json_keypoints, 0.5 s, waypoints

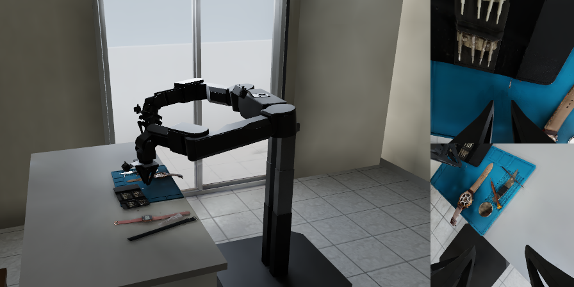R 567 -278 138, 28 60 -75, 61 -72 -34, 62. L 637 39 36, 1 -1 -100, 33 -94 1, 20. Base. Camera 897 1687 805, -30 -89 -34, -95 32 0
{"right": {"points": [532.4, -349.4, 228.5, 541.6, -248.7, 152.1, 591.5, -307.1, 124.6]}, "left": {"points": [635.6, 40.3, 156.4, 643.2, 20.3, 36.6, 630.0, 57.9, 36.1]}, "base": [0.0, 0.0, 0.000]}

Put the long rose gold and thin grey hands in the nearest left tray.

{"right": {"points": [532.6, -353.5, 225.2, 542.2, -252.1, 149.5, 591.8, -311.3, 121.2]}, "left": {"points": [636.1, 39.7, 151.9, 643.5, 19.4, 32.2, 629.8, 57.3, 31.7]}}
